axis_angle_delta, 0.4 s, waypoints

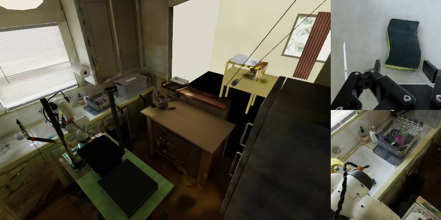R 532 -31 49, -4 -61 -79, -99 16 -7, 74. Camera -1650 438 1621, 54 -62 -57, -75 -66 0

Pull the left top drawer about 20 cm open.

position: 1.4 7.3 4.0; rotation: 0.90 -0.17 0.39 32.0
